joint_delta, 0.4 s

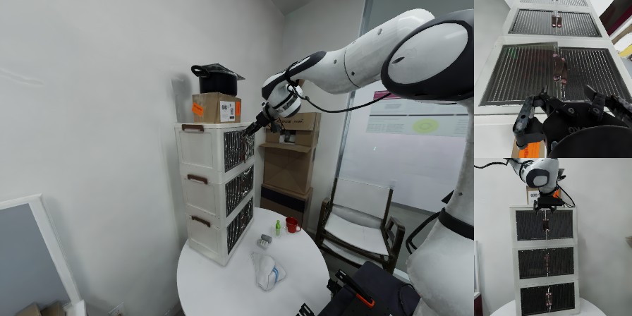R joints -22 7 12 -97 43 133 -66, 733 -32 744, 62 41 -66, -55 84 1, 87. Camera 71 404 831, 84 -48 -26, -50 -87 -2

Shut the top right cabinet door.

R509520505525486501514499
